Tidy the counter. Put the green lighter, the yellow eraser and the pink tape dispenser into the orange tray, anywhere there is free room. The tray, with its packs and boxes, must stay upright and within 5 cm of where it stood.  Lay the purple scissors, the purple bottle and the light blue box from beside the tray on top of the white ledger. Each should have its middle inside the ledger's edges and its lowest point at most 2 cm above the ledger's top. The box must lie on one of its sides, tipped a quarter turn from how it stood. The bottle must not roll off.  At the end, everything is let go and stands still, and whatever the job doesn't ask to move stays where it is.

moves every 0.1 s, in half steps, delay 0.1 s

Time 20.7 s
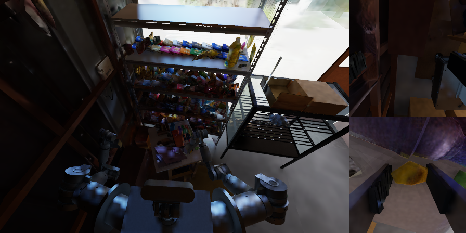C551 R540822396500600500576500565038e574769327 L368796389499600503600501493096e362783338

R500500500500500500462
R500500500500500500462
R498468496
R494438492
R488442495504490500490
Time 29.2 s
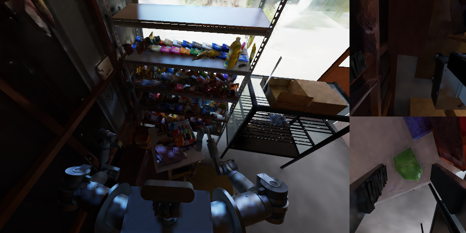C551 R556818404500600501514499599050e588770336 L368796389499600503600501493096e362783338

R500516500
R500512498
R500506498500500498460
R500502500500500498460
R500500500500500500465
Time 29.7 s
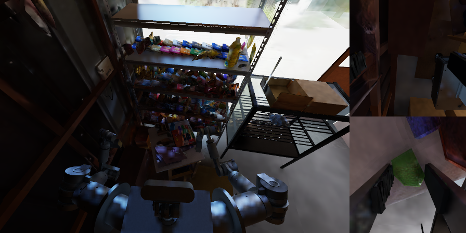C551 R556822404501600500514500599035e589771335 L368796389499600503600501493096e362783338

R500500500500500500465
R500500500500500500465
R494476498
R488450497
R478450495504496502490
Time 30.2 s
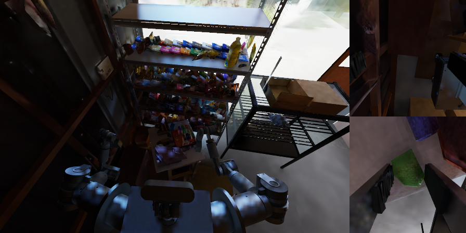C551 R556819404501600500514500599035e588770335 L368796389499600503600501493096e362783338

R470460494506492502490
R459460490508486500490
R449458487510482499490
R439450483510482501490
R433442482512480501490
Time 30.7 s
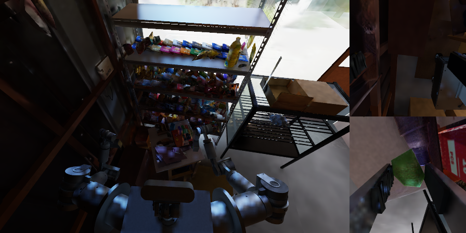C551 R545806401500600507503493600035e582768335 L368796389499600503600501493096e362783338

R429442480512480501490
R429442480512480501490
R429440480512480501490
R429440480512480499490
R437446484510482499490
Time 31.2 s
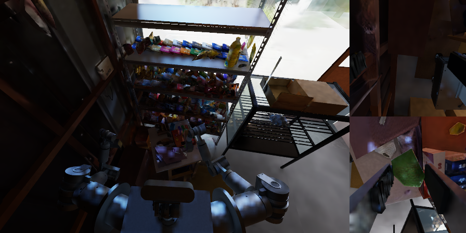C551 R527792396497598517486483597035e572764334 L368796389499600503600501493096e362783338

R443452485508484502490
R469474492506492502490
R494494496
Re506500508
Re506498508
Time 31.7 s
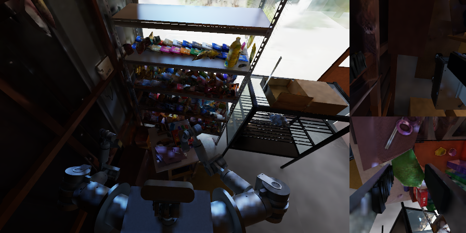C551 R516782393494597523475476594035e566759334 L368796389499600503600501493096e362783338

hold
hold
hold
hold
R497506510e500496504
R490524533e501492510
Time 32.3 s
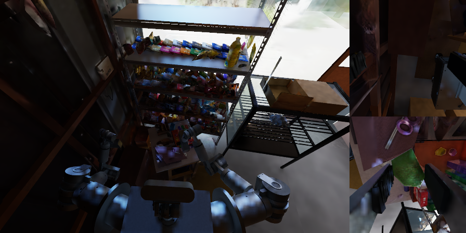C551 R516783393494597523475476594035e567759335 L368796389499600503600501493096e362783338

R483548555e501486514
R480566569e501482518
R482578571e501478522
R488584565498498498490e501478522
R491578555e501480520
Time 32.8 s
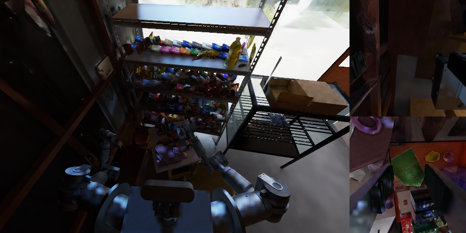C551 R511799410494597523475476594035e567756338 L368796389499600503600501493096e362783338

R496566538e501484514
R499538522e500490508
R502514506e500496504
hold
hold
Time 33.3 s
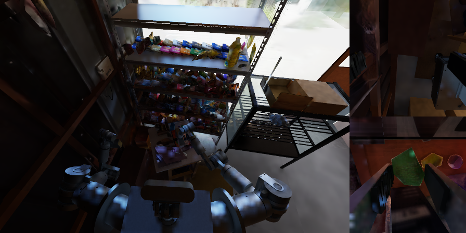C551 R510811417494597523475477594035e567753341 L368796389499600503600501493096e362783338

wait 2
R500510500
R498520500498500502490
R500522498
R500522498
R500522498
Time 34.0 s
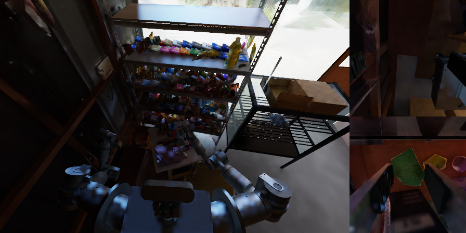C551 R510815418494597522475477594035e568753341 L368796389499600503600501493096e362783338

R500522498
R500518500
R500512500
R500506500500502500514
R500502498500502500513
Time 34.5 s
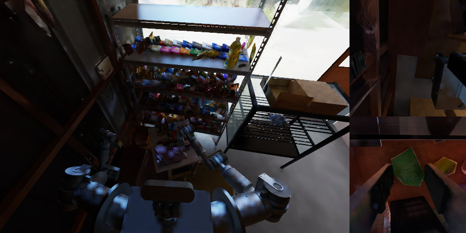C551 R510819418494597522475477594038e568754341 L368796389499600503600501493096e362783338

R500500498500500500507
R500500500
hold
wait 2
R504478494
R507454488
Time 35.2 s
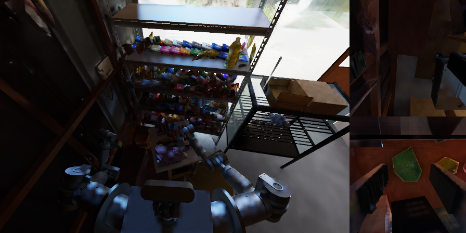C551 R510818417494597522475477594048e568754341 L368796389499600503600501493096e362783338

R515438485496498500500
R523432481490498499500
R527426482490498497500
R529422480490496497500
R525432483490496497500
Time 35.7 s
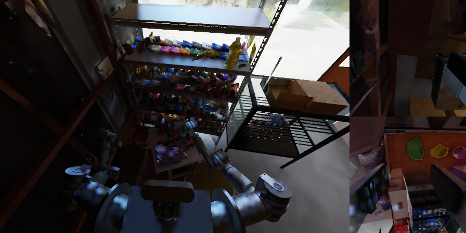C551 R515803412495599516474484595048e569753342 L368796389499600503600501493096e362783338

R521442485492498498500
R510468495
R502494502
hold
hold
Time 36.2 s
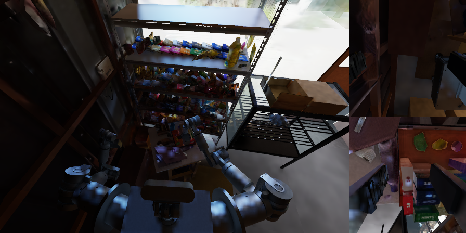C551 R520791409496599510472489595048e570750345 L368796389499600503600501493096e362783338

hold
R508506496e504508496
R527522482e517534485
R546538465e532560472
R555546455e540570464
R552540457e538562464
R534528470500500498500e527540474
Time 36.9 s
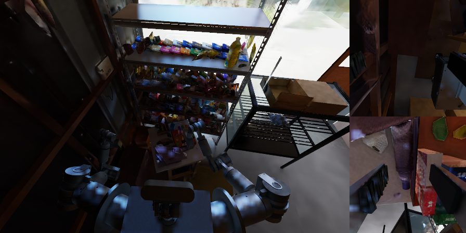C551 R530798401496599510472489595048e576760340 L368796389499600503600501493096e362783338

R513512487e510514491
R502502498
hold
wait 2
R502512500
R504522502
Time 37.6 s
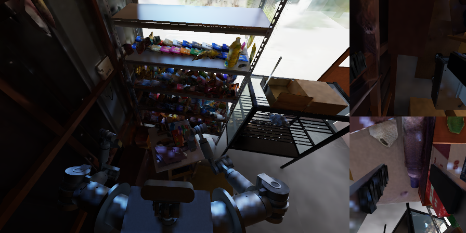C551 R533801398497599510471490595048e579765337 L368796389499600503600501493096e362783338

R504524502
R504524502
R504524502500498500500
R504524502
R504524502
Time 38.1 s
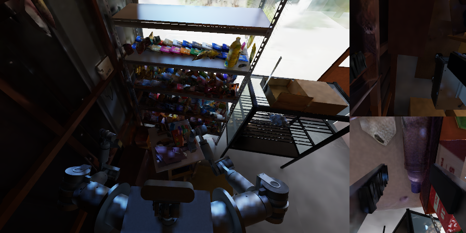C551 R534807399497599510471489595048e581767335 L368796389499600503600501493096e362783338

R502524502
R500524502
R500524502
R500520502
R500518500
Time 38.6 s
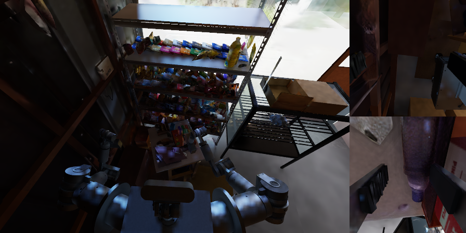C551 R534814400497599510471489595048e582769334 L368796389499600503600501493096e362783338

R502512492
R505504486
R507502482
R505502482
R501502490
